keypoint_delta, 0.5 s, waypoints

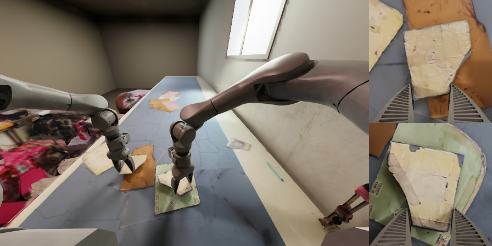R -9 571 345, 0 100 0, 80 0 60, 84. L -336 562 435, 0 100 0, 100 0 -8, 75. Base. Camera 611, 0 50 87, 100 0 0

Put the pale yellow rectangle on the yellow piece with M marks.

R498512494503500503497500497 L499501500497499501506500500 B500501500
